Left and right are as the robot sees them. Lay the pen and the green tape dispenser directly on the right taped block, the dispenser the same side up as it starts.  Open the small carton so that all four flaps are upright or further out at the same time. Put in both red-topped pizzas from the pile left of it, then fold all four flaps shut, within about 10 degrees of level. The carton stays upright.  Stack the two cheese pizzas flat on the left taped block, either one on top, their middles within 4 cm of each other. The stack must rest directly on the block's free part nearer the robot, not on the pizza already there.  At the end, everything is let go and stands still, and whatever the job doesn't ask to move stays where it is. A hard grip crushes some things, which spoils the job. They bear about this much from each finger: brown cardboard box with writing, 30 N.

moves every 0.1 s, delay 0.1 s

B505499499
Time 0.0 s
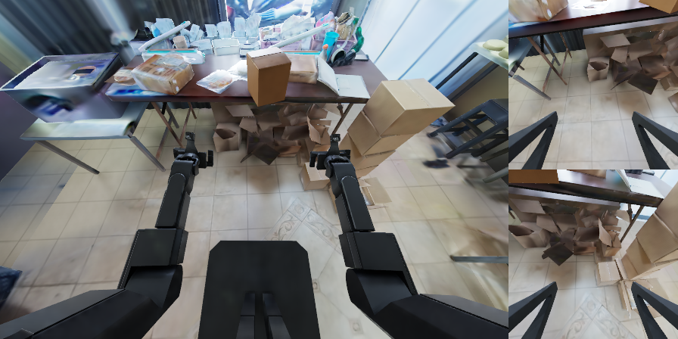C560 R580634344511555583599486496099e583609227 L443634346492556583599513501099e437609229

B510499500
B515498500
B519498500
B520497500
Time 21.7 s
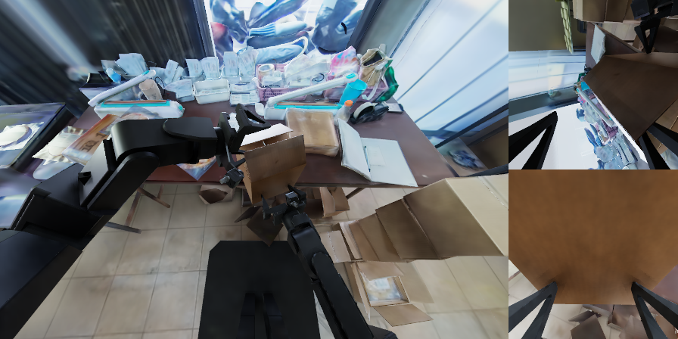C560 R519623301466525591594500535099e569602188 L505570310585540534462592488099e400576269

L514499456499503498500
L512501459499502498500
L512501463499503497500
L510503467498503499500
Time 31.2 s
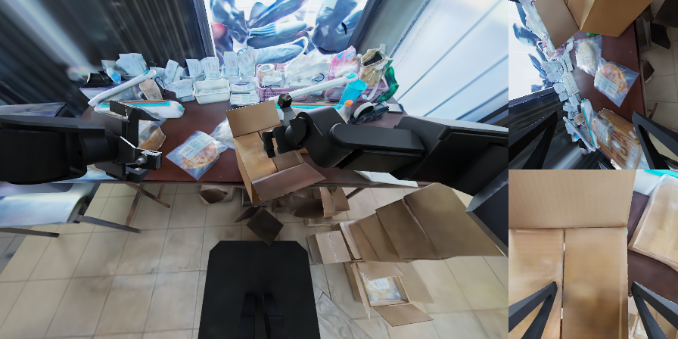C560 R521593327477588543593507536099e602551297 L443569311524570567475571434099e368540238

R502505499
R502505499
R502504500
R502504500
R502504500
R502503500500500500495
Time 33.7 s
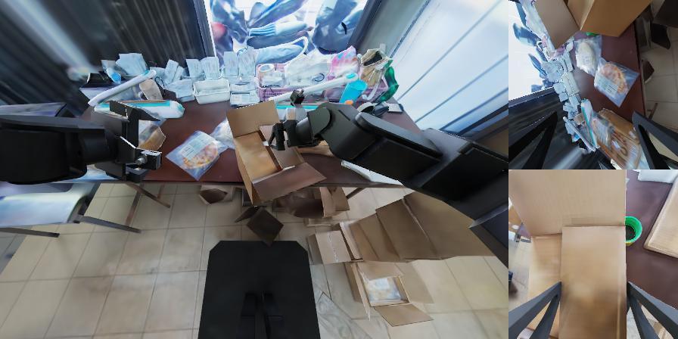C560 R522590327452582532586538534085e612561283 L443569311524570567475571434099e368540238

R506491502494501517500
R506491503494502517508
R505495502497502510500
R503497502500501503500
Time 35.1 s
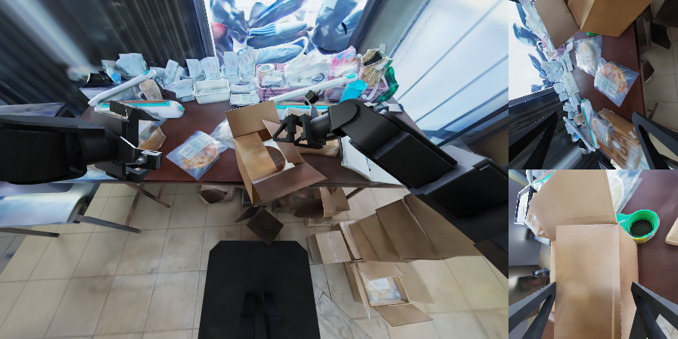C560 R524589327436573526577557528099e617567274 L443569311524570567475571434099e368540238

R497495501
R497495501
R497495501
R497496500
R496496499504499494500
R495496498506499487500
R493496496507498484500
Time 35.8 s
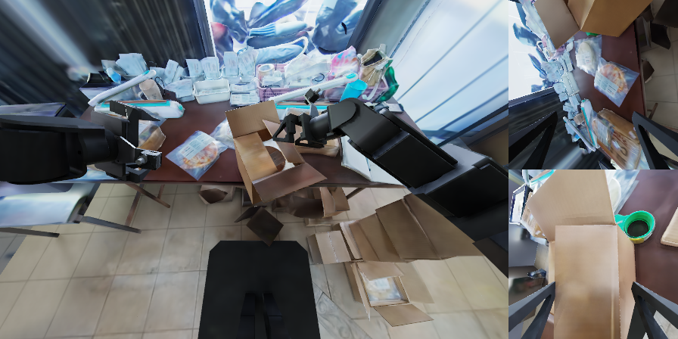C560 R525588328444577529582549529099e615564277 L443569311524570567475571434099e368540238

R491497494507498485500
R491499493506497485500
R490498492506496484500
R490497493506496484500
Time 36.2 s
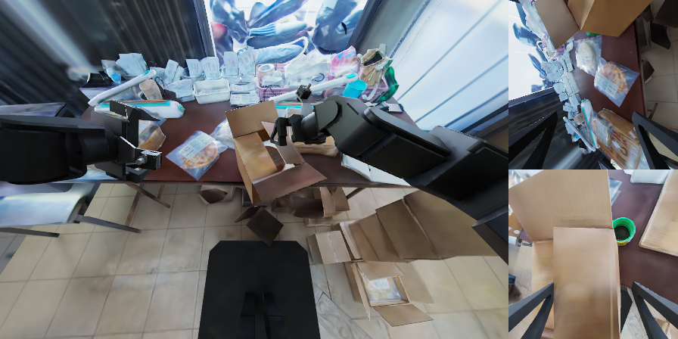C560 R524588328464585537592526530099e610556288 L443569311524570567475571434099e368540238

R490497492506495484500
R493498493506496484500
R495497494506496484500
R498496496506496484500
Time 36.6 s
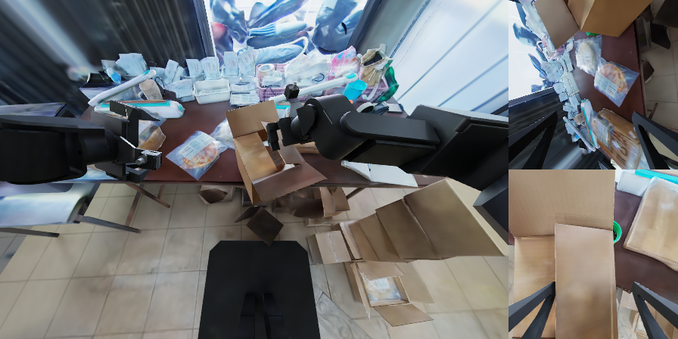C560 R524587328481588543595505532099e602546298 L443569311524570567475571434099e368540238

R501496497507496483500
R504496499507497483500
R504497499506496483500
R501498499504497490500
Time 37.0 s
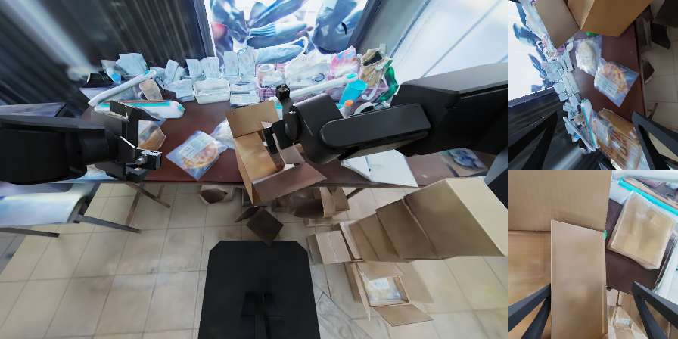C560 R525585328500586550593481533099e593532307 L443569311524570567475571434099e368540238

R499500499501498496500e489486505
R507495500e504486499
R513485503
R518479505
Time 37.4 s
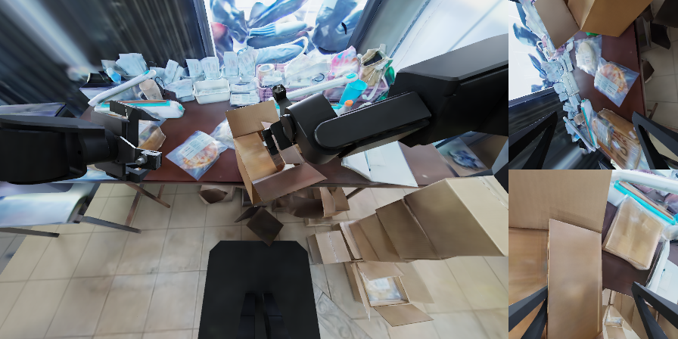C560 R527583329504585552590475535099e591524309 L443569311524570567475571434099e368540238

R522481506
R522483506
R522485506
R525489507e527485485
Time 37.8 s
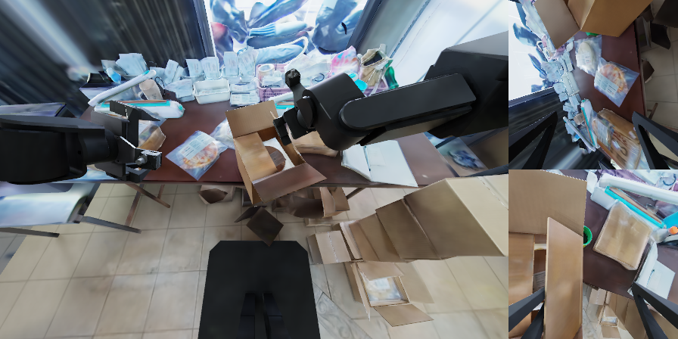C560 R535577332504585552590474535099e600519305 L443569311524570567475571434099e368540238

R526492507e526485484
R527493509501500501500
R529501507498500502500
R533506509497502505500
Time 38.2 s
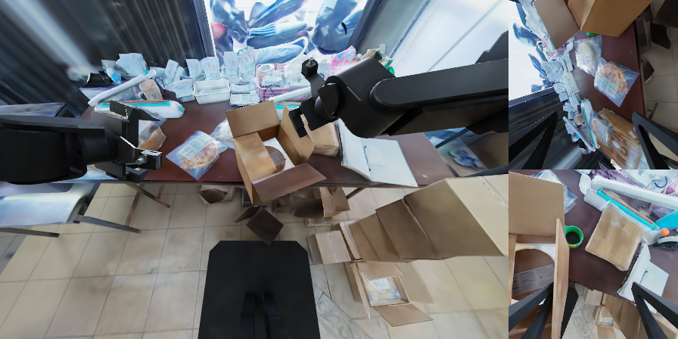C560 R543574335502585552590475536099e610516298 L443569311524570567475571434099e368540238

R536515510496503507500
R526513507497504504500
R515507503498504501500
R492491497498500503500
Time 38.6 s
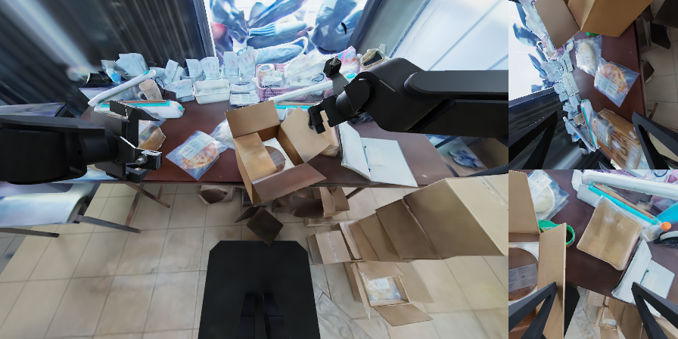C560 R553576338498586550592482535099e621519289 L444569311524570567475571434099e368540238

R485480493496500506500
R479470493497499508500
R476464493499498509500
R473469491499497509500
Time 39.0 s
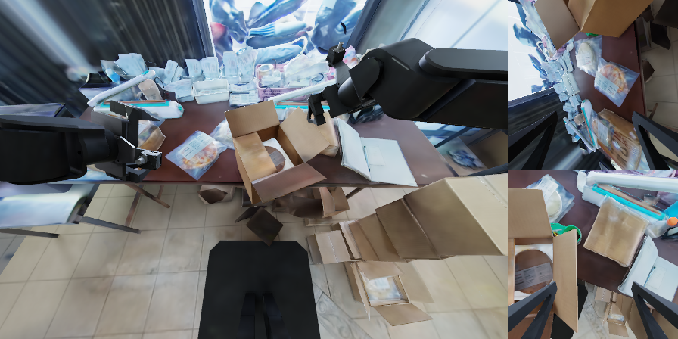C560 R549570336491589545594492533099e621518289 L443569311524570567475571434099e368540238

R470474488498497510500
R465483486496497512500
R463490485496497514500
R462501482494497514500
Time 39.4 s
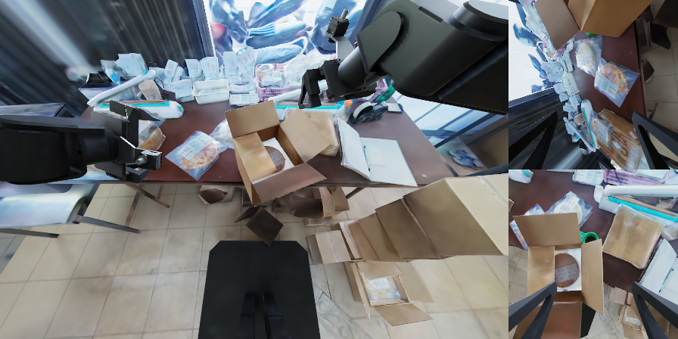C560 R537559333475587542594511533099e618520292 L443569311524570567475571434099e368540238

R462506480493497514500
R464504482494497513500
R470504484495498511500
R476504486496498508500
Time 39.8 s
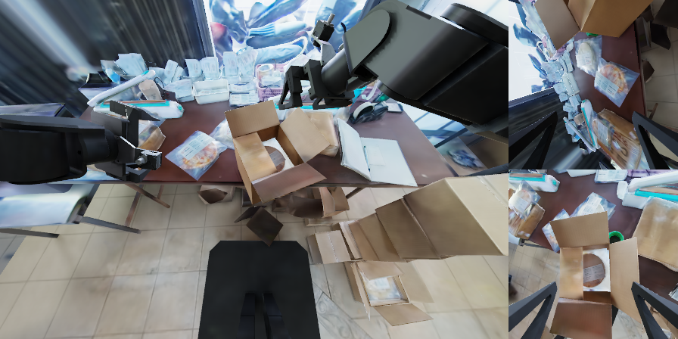C560 R525560329460584536590530532099e613530295 L443569311524570567475571434099e368540238

R484503488497497505500
R486503490498497504500e492517503
R487503491498498505500
R484504489497498505500
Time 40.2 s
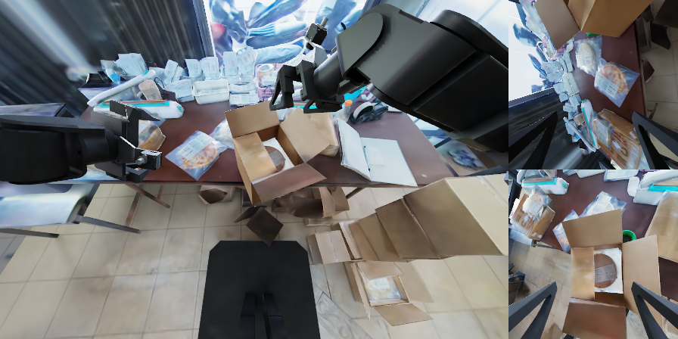C560 R521560327454582534588535532099e611535296 L443569311524570567475571434099e368540238

R487503490497498504500
R488502491498498503500
R489504491498498503500
R488503490498498504500
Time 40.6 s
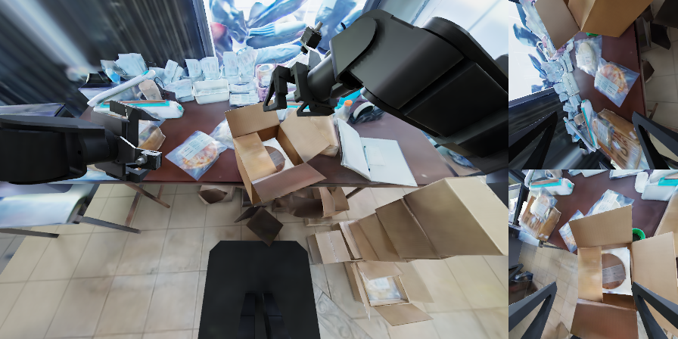C560 R517560326450580533586541531099e608539297 L443569311524570567475571434099e368540238

R490503490498498503500
R492503491498497502500
R495503493
R497504494
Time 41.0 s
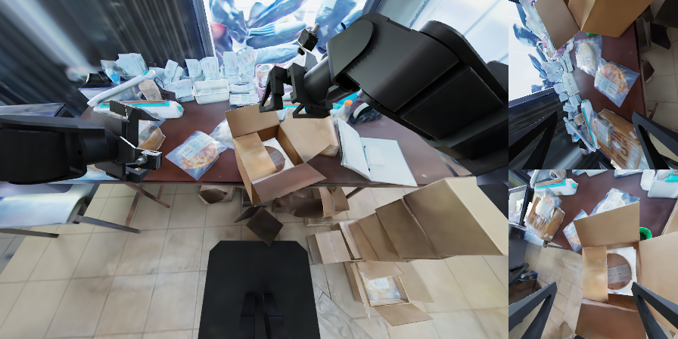C560 R515560325448579532585543531099e607541297 L443569311524570567475571434099e368540238

R497504494
R497503495
R497503495
R497502495
R498501496
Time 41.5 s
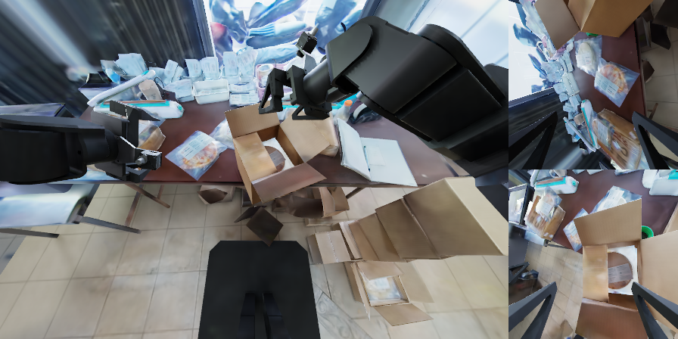C560 R514561324447579531584544531099e607542297 L443569311524570567475571434099e368540238

R498500498
hold
hold
hold
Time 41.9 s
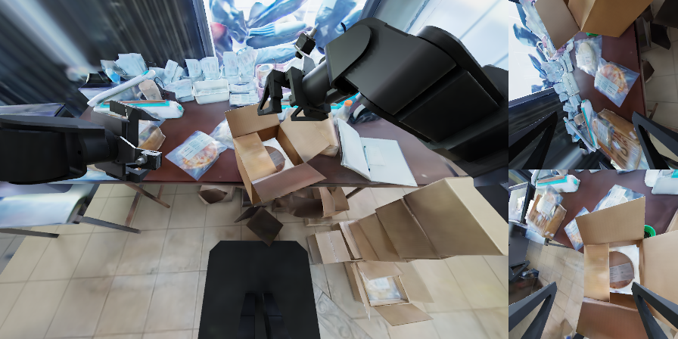C560 R514561323447579530584544532099e606543297 L443569311524570567475571434099e368540238

hold
R497512499 L500507507500500500463
R493525497499500502500 L500514514500500500463
R491534495498500502500 L500519520499499499477
R492535496498501501500 L505523520498499497500
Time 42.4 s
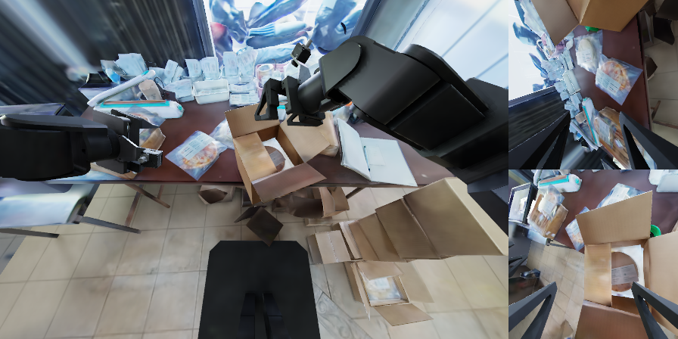C560 R512566322445578530583546532099e606547296 L442571314522570568474571435062e369542239

R492531498498501501500 L504522520
R493533500498501501500 L504521520
R493535500498502501500 L504521520
R493535499 L505521520
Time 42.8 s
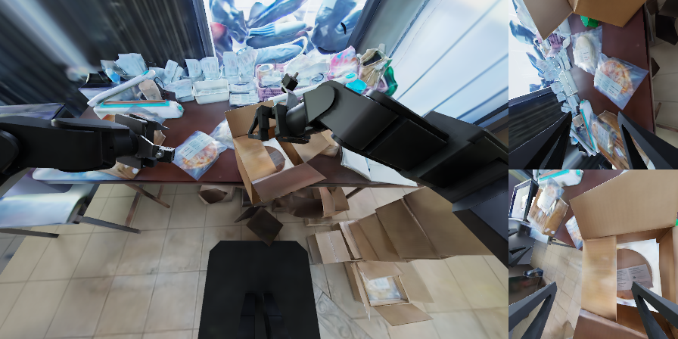C560 R508577320441576529580550532099e604558292 L442579321522571567475571434061e372550243

R490533498 L505519521
R490533499 L505519521
R484525496e482520497 L505518521500499499500
R479517494e475518502 L505519521
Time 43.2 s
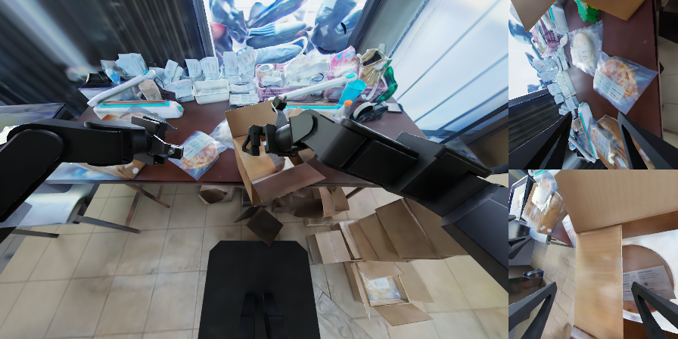C560 R503589319441576529581550531099e600566290 L441586328522571567475570433061e375556246

R482508494 L507519521
R494504500 L506519521
R500490502 L505520521
R498475500 L506519522
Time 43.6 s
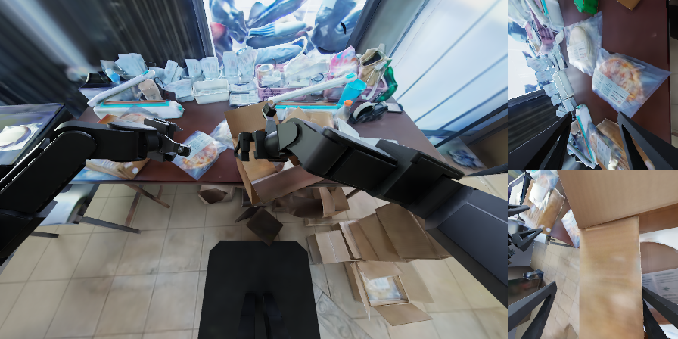C560 R498591317442577528581551529100e594569291 L441594335521571567475570433061e378560250

R492461501503499501500 L506519521499499498500
R488455500504497502500 L506519521
R483459496503498501500 L506519523
R480461496503499501500 L506520522
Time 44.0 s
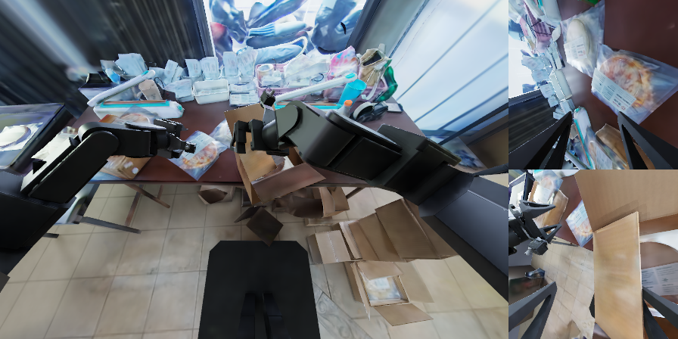C560 R495579316443578528582550528100e588563298 L440602343521571567476570433061e382563254

R473470492503498500500 L507520521
R470480490503498499500 L507520521
R467491488503498497500 L507519522499499499500
R467497490504499496500 L507519522
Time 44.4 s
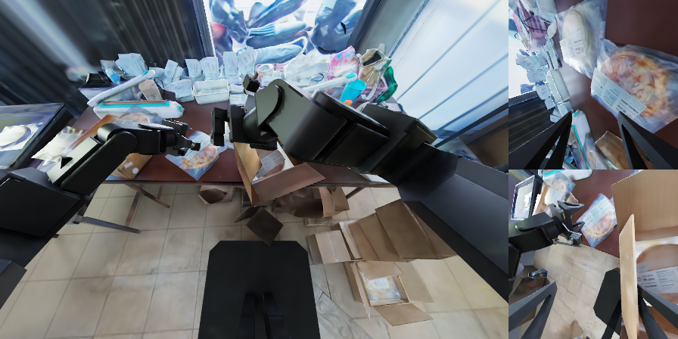C560 R484571310443578527582549530100e574558305 L440609350520572566477569432061e385566259

R468504493504500496500 L508519522
R470510495503501495500 L507520521
R473514493501501494500 L507519519
R473511491500501493500e454521490 L506511519
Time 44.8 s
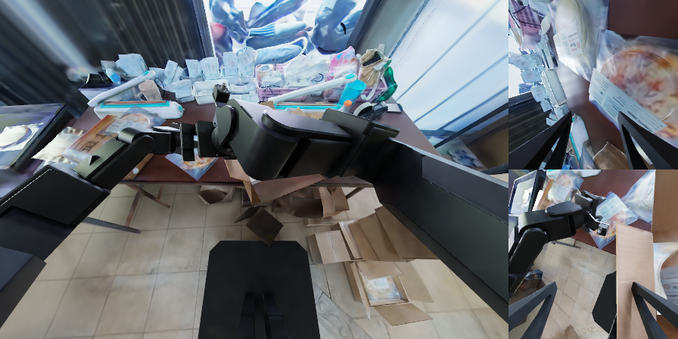C560 R469575305445578530583545533100e557558304 L437619355521571567477570432061e386568261

R483497498501501496500e466515493 L506495516e508503514
R491507494497500496500e481510497 L507491511e504505509
R500507503500502498500e494505501 L511498504e503507506
R503505505e499500504 L511501502e502506506
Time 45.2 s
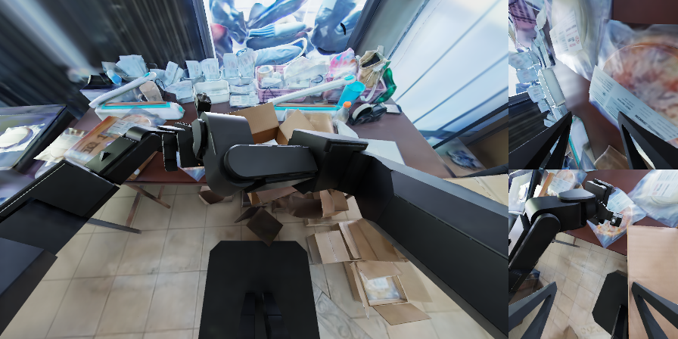C560 R462577302448579531584543533100e547564301 L436621359520572566477569432061e388569264

R513495509501502497500e507493509 L510501502e502506506
R524485513501502496500e516483514 L510501502e502506506
R530486520503502496500 L508507502e503505505
R521486518505502498500 L503503501e501500503
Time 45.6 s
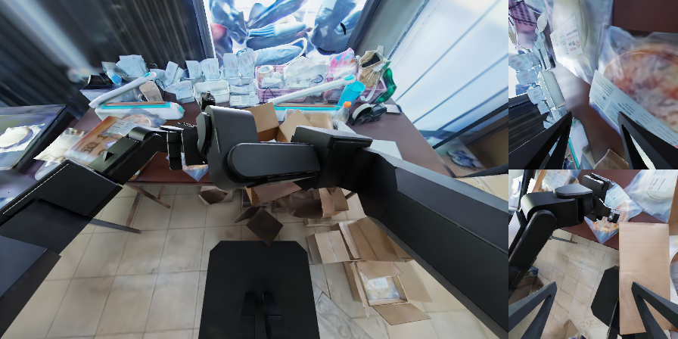C560 R468575304451582530586539533100e549562303 L439622360522571567478570432061e389570265

R510487509 L500498499
R513486509 L501501500
R512486508 L501498501
R511487508 L501494500
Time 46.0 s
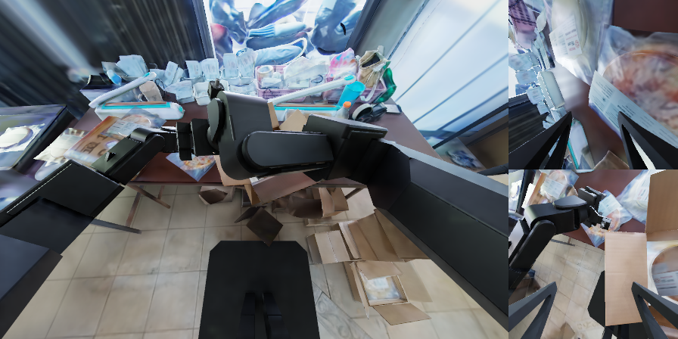C560 R472572306451582530586539533100e554557305 L438623360521572566478570432061e390570265

R516486510503501498500 L501499500
R514486509503501498500 L501496501
R512486509503502499500 L501493501e501489502
R515484508502502499500 L500499499e502489502
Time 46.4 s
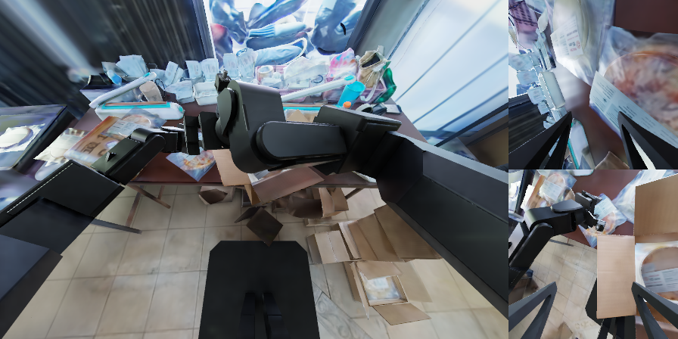C560 R475570307452582531586537534100e558554306 L438623360521571567478570432061e390570265

R514481508 L502493499
R524478510503501497500e524471506 L501494498
R530473509503499497500e530464508 L503494499
R538472510506497497500 L503497498
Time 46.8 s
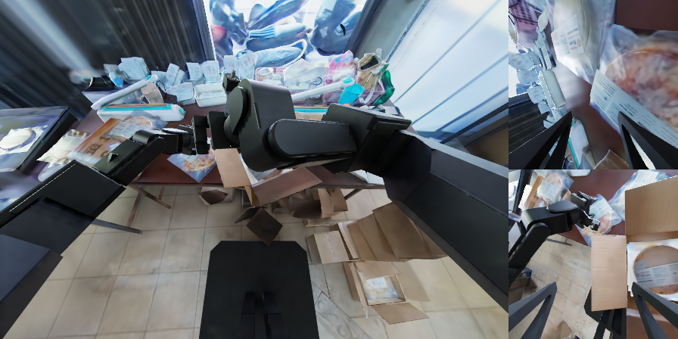C560 R484570309455584531587535534100e566553307 L440626362522571567478570432061e391572267

R539477510508496497500 L503499499
R539487504506496497500e544479496 L504500499
R539487503506496497500e545479494 L504500499
R540483503508495497500 L504500499
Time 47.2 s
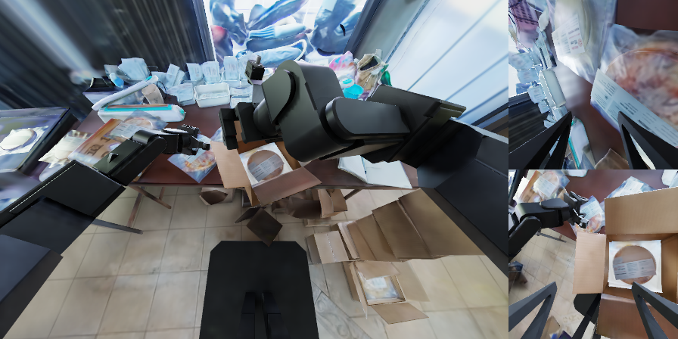C560 R498566308456584532585528544100e582546305 L439626359520572567479570432061e392571264

R539487502507495497500 L504500499
R540489501506496497500 L504500499
R540490501505496497500e549483479 L503499499
R539492499505496497500e550481475
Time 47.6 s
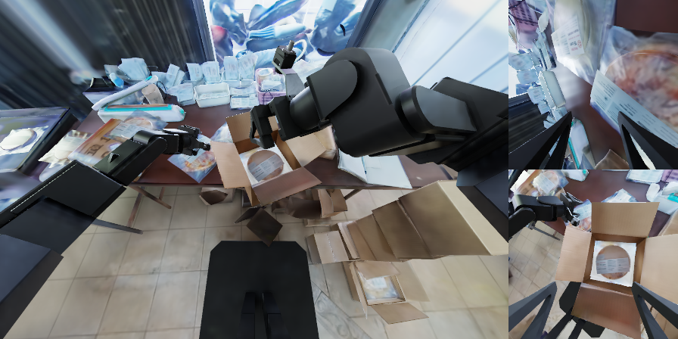C560 R511563307456584532581522554100e600541298 L440626359521572567479570432061e392571264

R541487503508497497500
R540486502507496497500
R540488502506497497500
R541492501505498497500e546478458
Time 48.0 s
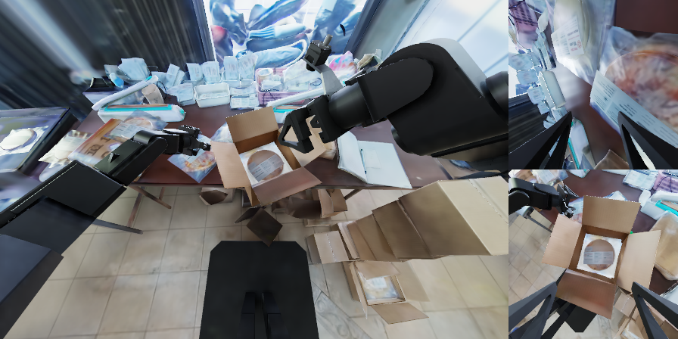C560 R526560306457583536577513562100e617536286 L440626359521572567478570432061e392571264

R540493500505497497500e544476455
R540490503506498496500
R533490503505499497500
R527492504504500498500
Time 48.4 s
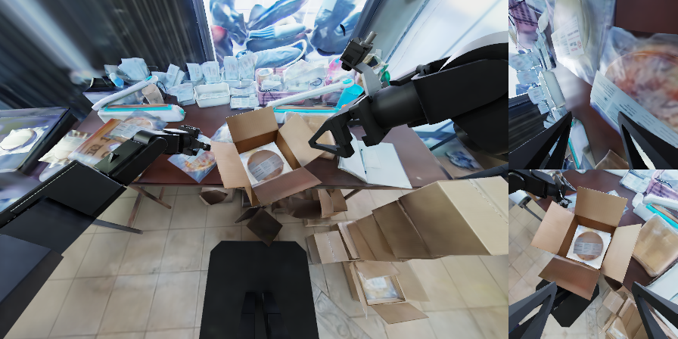C560 R538558305457582538572506569100e631531271 L440626359521572567478570432061e392571264

R518497504
R517498505502502499500
R516497504502500498500
R520497505501502498500
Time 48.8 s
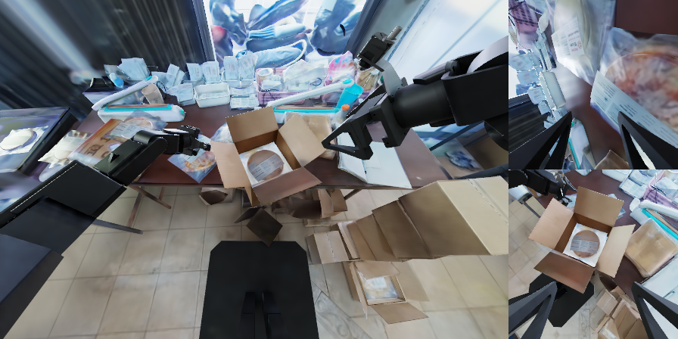C560 R542557304457582538570503572100e635529264 L440626359521572567478570432061e392571264

R517497507501503499500
R515498506501503499500
R515498505
R515498505501502499500
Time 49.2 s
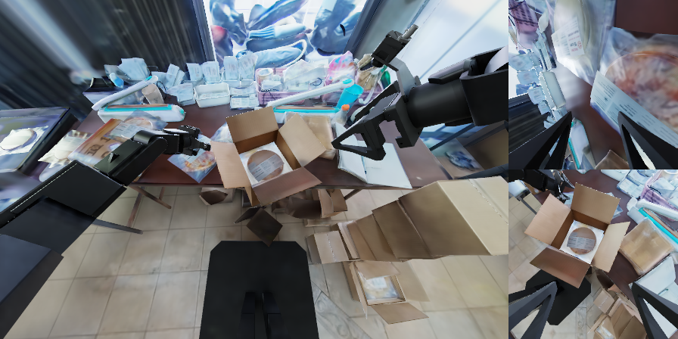C560 R546556304457582539569502573100e638526258 L440626359521572567478570432061e392571264

R515498506
R512499506500503499500
R509498506500503499500
R506498506
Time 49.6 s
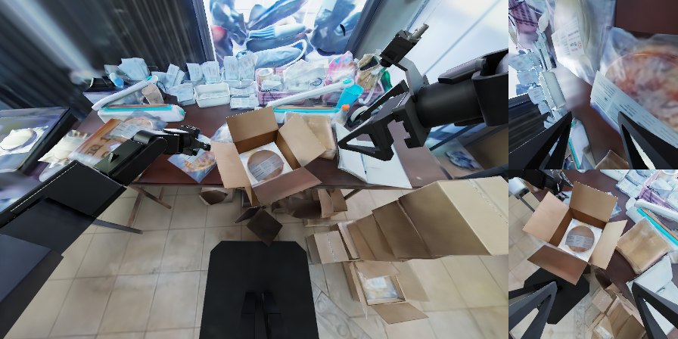C560 R548556304457582539568501573100e640525256 L440626359521572567478570432061e392571264

R506498506
R506498505
R506498505
R505498504
R504498503
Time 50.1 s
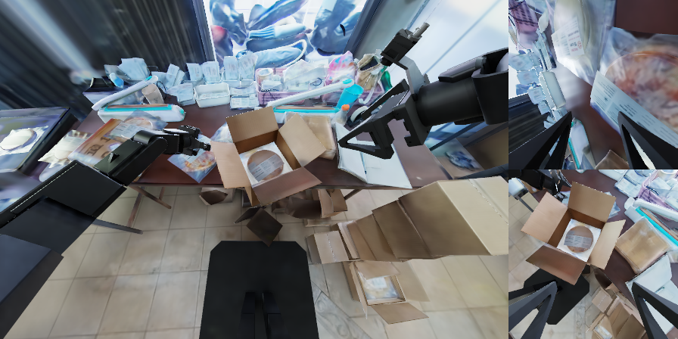C560 R549556305458582540569501572100e640525255 L440626359521572567478570432061e392571264

R502498502
R501498501
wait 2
L502510501
L506520502
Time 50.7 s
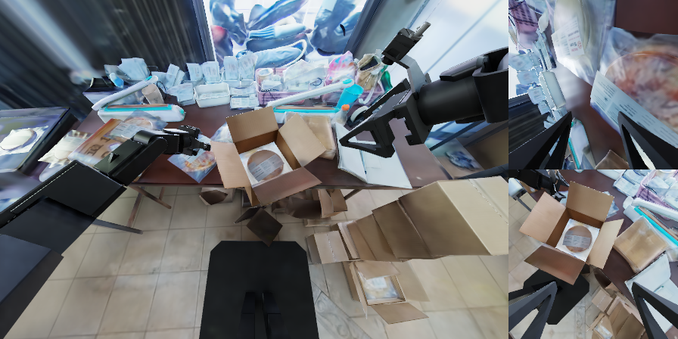C560 R549556305459582540570501572100e640525255 L440626359521571567478570432061e393572264

L507525502
L506525500
L501520499
L498519497
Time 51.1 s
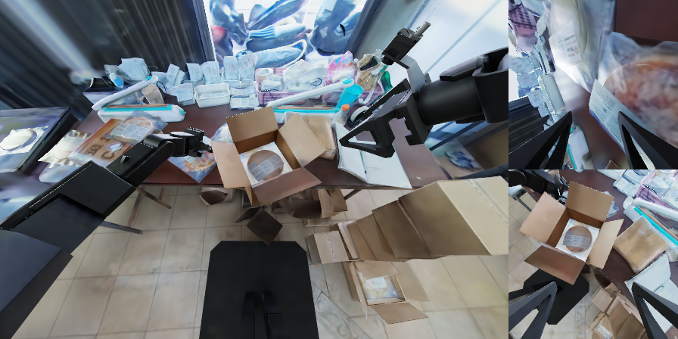C560 R549556305459582540570501572100e640525255 L443631361522570568478571433061e395574266

L499514496
L500511495
L496509485
L492508474
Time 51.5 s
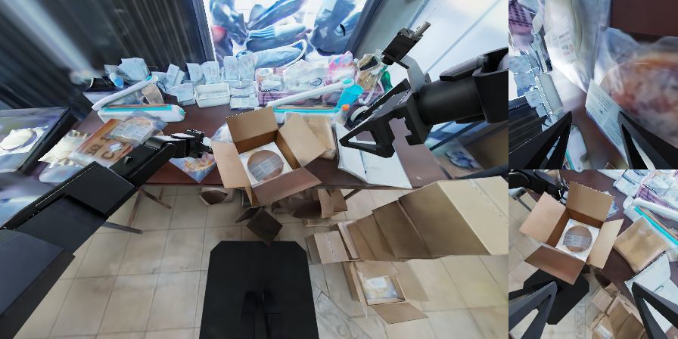C560 R549556305459582540570501572100e640525255 L442633361521570568478571433061e395574264

L489508465
L481508464497499501500
L478507466497498502500
L479507466
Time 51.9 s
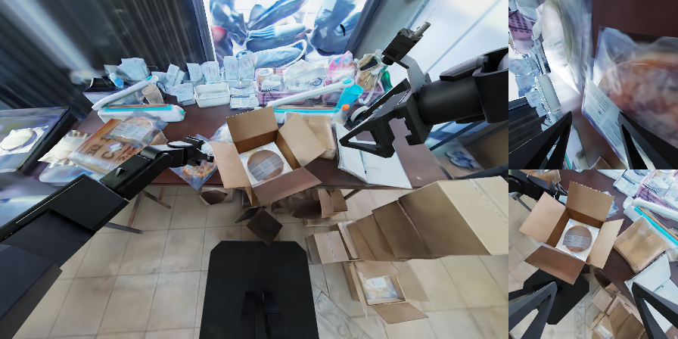C560 R549556305459582540570501572100e640525255 L441634350522570568478571433061e391574257

L481508465
L480508465
L481509465
L480511465
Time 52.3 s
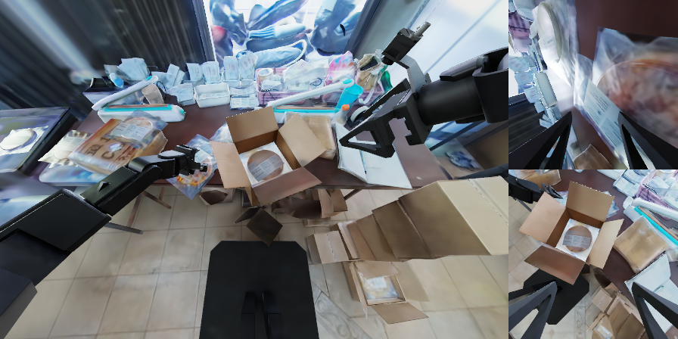C560 R549556305459582540570501572100e640525255 L437634341522570568478572434061e386573250

L482512468
L482513471497499501500
L486510481
L488509488497499501500
